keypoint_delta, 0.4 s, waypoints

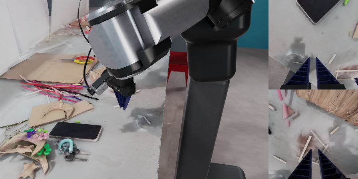R -57 484 907, 0 100 0, 42 0 91, 18. L -40 463 681, 0 100 0, -65 0 76, 17. Camera 520, 0 50 87, 100 0 0

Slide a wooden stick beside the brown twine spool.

R500502516519499492486499508 L500500500497500503503500497
